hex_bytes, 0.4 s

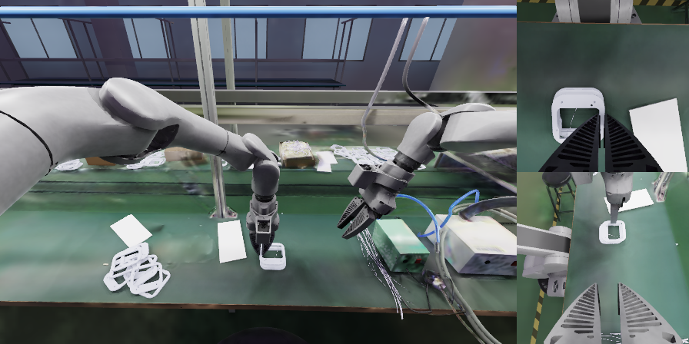R 260 466 454, -41 91 -1, -1 0 100, 32. L 10 599 484, -3 100 3, -100 -3 2, 6. Base. Camera 627, 0 51 86, 100 0 0

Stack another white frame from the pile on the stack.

800800800800800800B998377F08168008187FDFFF800800800
